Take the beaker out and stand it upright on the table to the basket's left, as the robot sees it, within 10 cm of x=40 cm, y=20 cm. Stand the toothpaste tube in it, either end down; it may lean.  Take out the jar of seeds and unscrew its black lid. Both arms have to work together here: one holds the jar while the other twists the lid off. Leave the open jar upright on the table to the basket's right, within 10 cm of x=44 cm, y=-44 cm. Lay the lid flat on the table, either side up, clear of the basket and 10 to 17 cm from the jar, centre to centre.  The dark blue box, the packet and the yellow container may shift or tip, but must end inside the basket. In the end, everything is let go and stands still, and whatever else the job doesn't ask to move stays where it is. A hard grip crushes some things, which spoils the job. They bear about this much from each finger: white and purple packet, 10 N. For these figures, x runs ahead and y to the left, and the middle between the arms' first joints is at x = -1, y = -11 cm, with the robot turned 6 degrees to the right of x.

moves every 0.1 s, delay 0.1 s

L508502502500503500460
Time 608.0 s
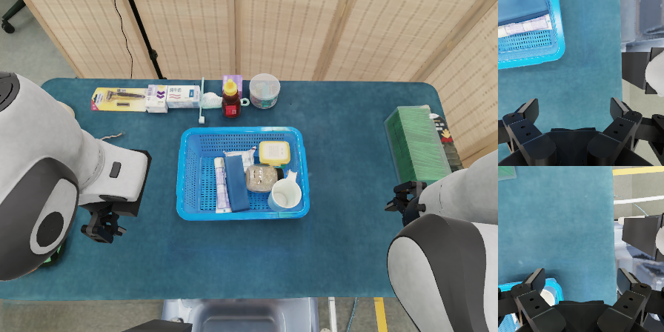C567 R568636268499600500490500400085e555550151 L444635280501600498489498401085e430550164

L515504504500507500460
L529508508501512500460
L541512512501517500469
L543515513500517500485
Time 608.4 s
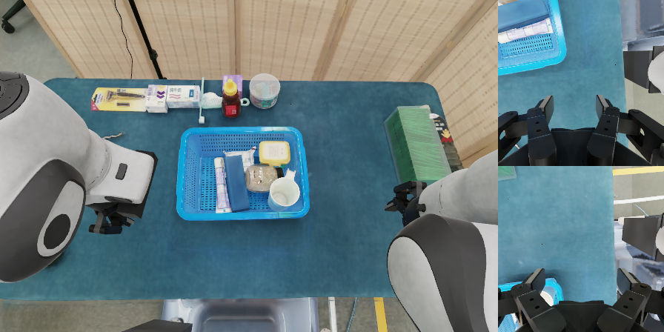C567 R568636268499600500490500400085e555550151 L449635282500600501481501402042e429550165

L547518514499519500494
L548519515498519500500
L545517515498519500500
L547517516498519500500
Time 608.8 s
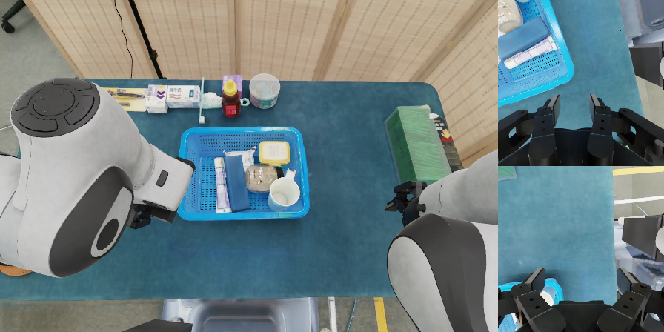C567 R568636268499600500490500400085e555550151 L462639285499600503463502407036e429547171

L549517517498520500500
L547516516498518499500
L549516516498519499500
L549517516498519499500
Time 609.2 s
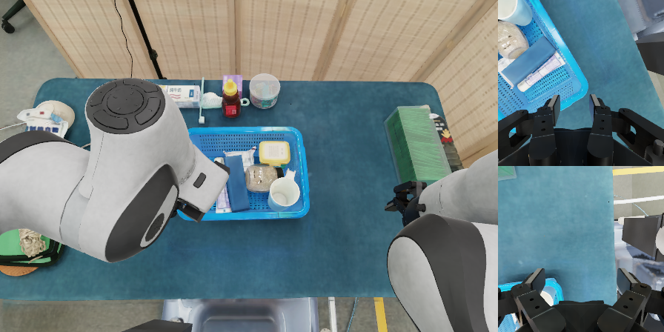C567 R568636268499600500490500400085e555550151 L474642289498600504446502416036e431544180

L547516515498518499500
L548518515498519500500
L549520515498520500500
L545519514499519500500
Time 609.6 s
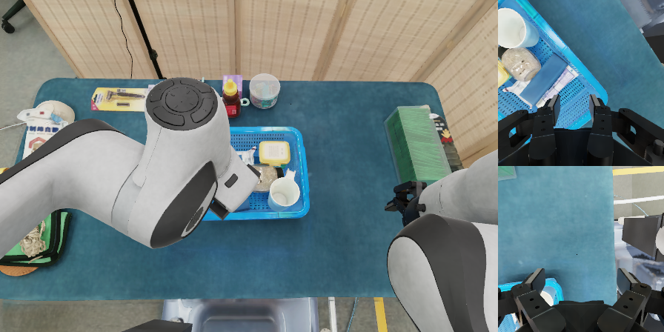C567 R568636268499600500490500400085e555550151 L486645292499600505431503427036e434543189

L544522514499520500500
L544525514499521501500
L536522512499518501500
L536526512500519501500
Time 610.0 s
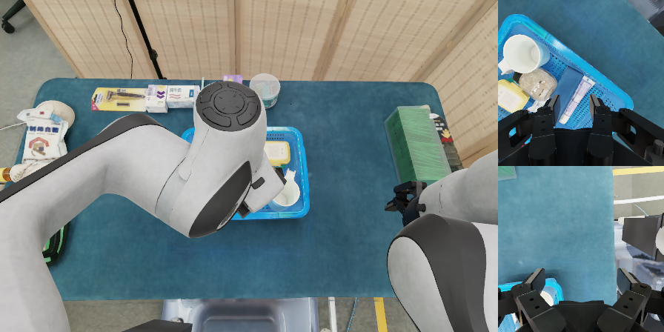C567 R568636268499600500490500400085e555550151 L498650295501600505419504442036e438542199

L537530513500521502500
L532529512500519502500
L530531510500517502500
L526531509500515502500
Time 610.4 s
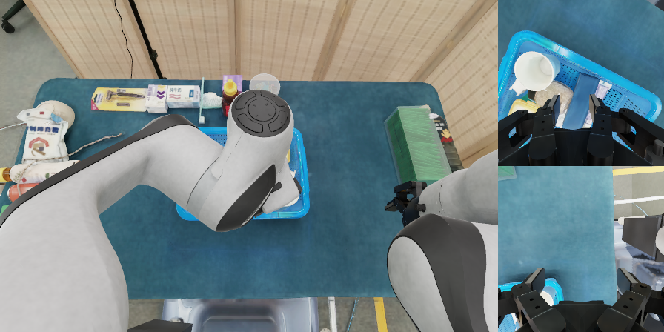C567 R568636268499600500490500400085e555550151 L507657297501600506410504457036e442543207

L522529507500514502500
L519526506500512502500
L516522506500511501500
L513517505500508501500
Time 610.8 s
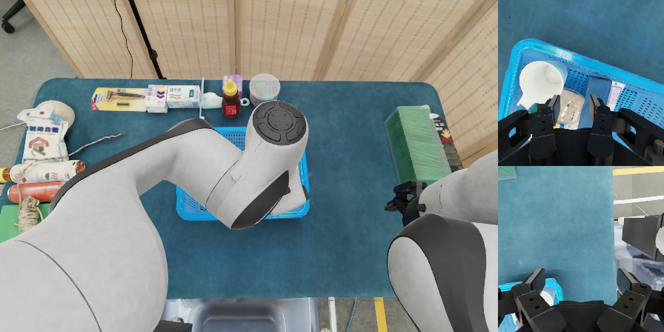C567 R568636268499600500490500400085e555550151 L512664298501600506406503467036e446544213

L511515504501507501500
L509513504501507501500
L509514503500507501500
L509514502500507501500
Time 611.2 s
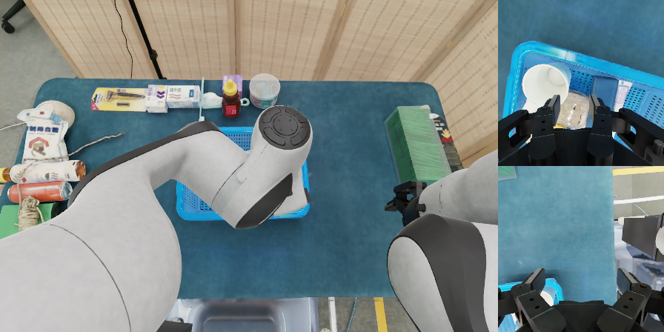C567 R568636268499600500490500400085e555550151 L514666299502600506404504472036e447545216

L509515503500506501500
L509514503500505501500
L508512503500504501500
L506509503500503501500
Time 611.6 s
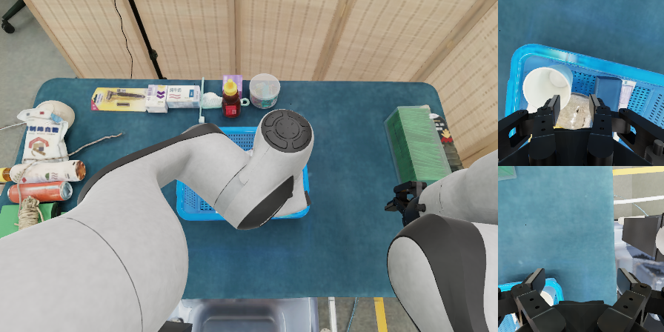C567 R568636268499600500490500400085e555550151 L515668299502600506403503475036e448545217

L505507503500503501500
L505506502
L505506502
L504506502
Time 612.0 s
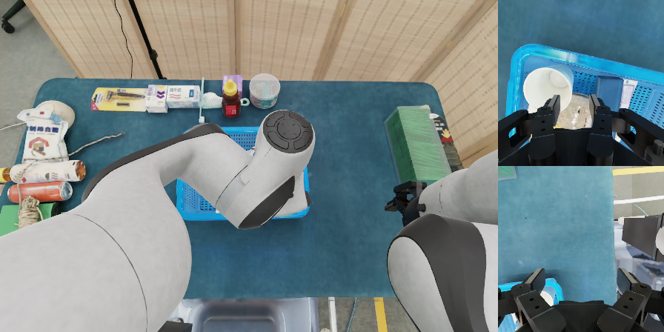C567 R568636268499600500490500400085e555550151 L516669299502600507403503477036e449546218

L503505501
L502503501
hold
hold
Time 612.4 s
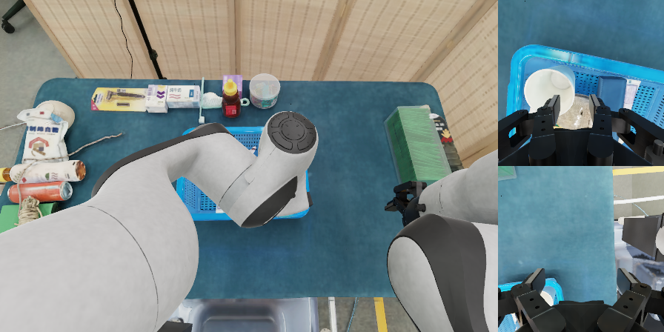C567 R568636268499600500490500400085e555550151 L517671299501600506402503478036e450546220

hold
L499498499
L499499499
L499499499
L499499499
L499499499
L499499499
L499499499
L498508500
L498517501501500498500
L499532503
L498546504
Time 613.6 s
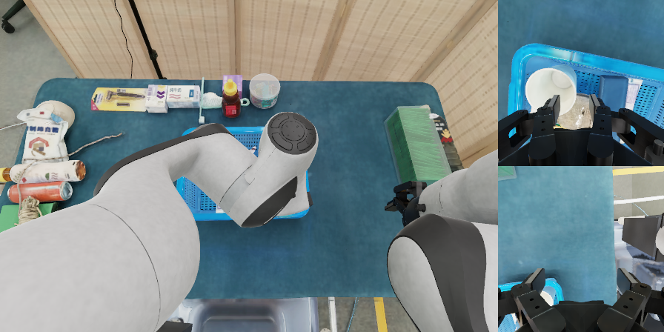C567 R568636268499600500490500400085e555550151 L517672300503600508402504479036e451547221

L497544504
L497539505
L497531506
L498519505501497499500
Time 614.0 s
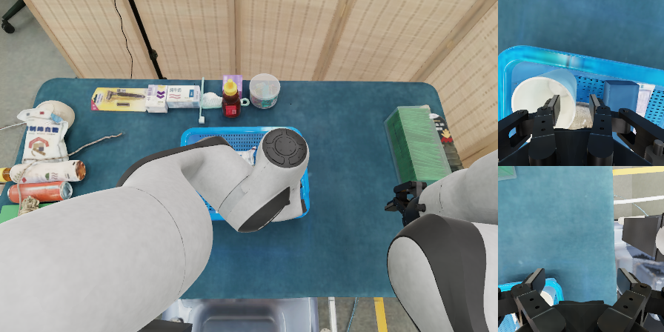C567 R568636268499600500490500400085e555550151 L517684300503600507402504481036e453549227

L498511505501497499500
L498505505501497499500
L497503504501497500500
L497503503500497500464
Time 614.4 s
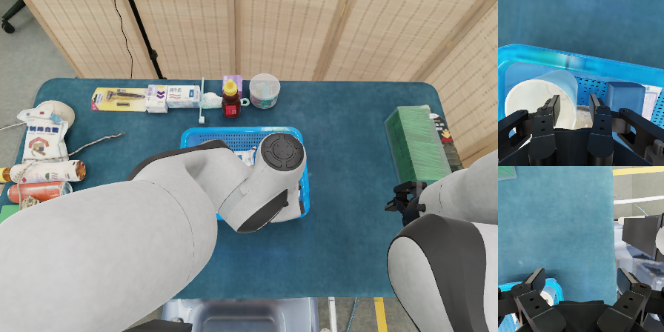C567 R568636268499600500490500400085e555550151 L518686300504600507402505481036e454551229

L496503503500497500464
L497503503500497500466
L498503502500498500482
L499503501500499500495
